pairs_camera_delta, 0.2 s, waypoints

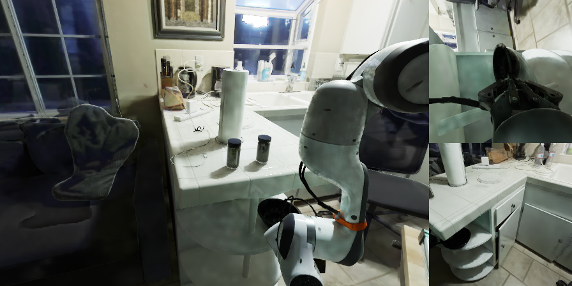R 253 318 788, 15 1 99, -8 100 0, 3. Camera 657, 2 -92 -40

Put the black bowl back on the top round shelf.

position x=-1 y=+2 z=-1 rotation rx=-0.1 ry=-0.2 rz=+0.4 grip=-3
